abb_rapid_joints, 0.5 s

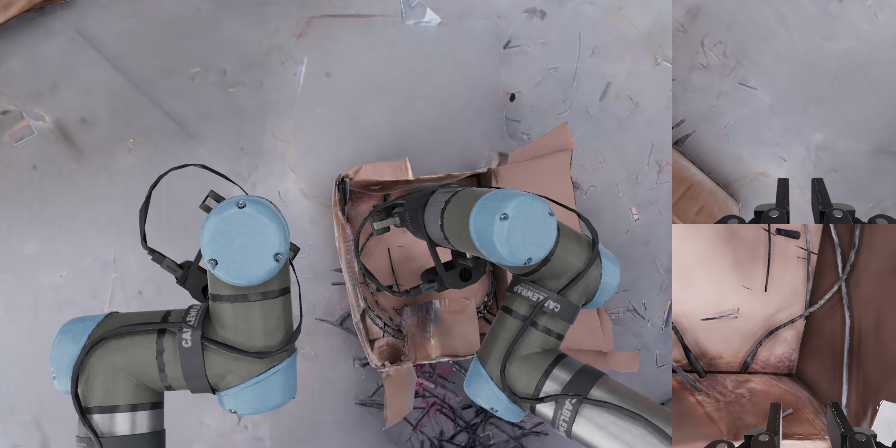R joints -43 -102 -111 -32 95 -133, 500 0 163, 20 38 -90, -6 93 37, 33. L joints -102 -97 -95 -74 101 218, 525 190 252, 10 21 -97, 75 63 21, 18. Camera 464 15 1062, 4 8 -100, -27 -96 -8
T_ROB_R: MoveAbsJ [-43.0,-102.3,-111.3,-31.6,94.7,-133.0], vmax, fine, tool0;
T_ROB_R: g_MoveTo 33.3;
T_ROB_L: MoveAbsJ [-102.0,-96.9,-94.8,-74.2,101.2,218.3], vmax, fine, tool0;
T_ROB_L: g_MoveTo 17.7;

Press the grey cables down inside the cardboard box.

T_ROB_R: MoveAbsJ [-48.1,-111.6,-116.7,1.5,108.4,-117.9], vmax, fine, tool0;
T_ROB_R: g_MoveTo 33.1;
T_ROB_L: g_MoveTo 18.0;
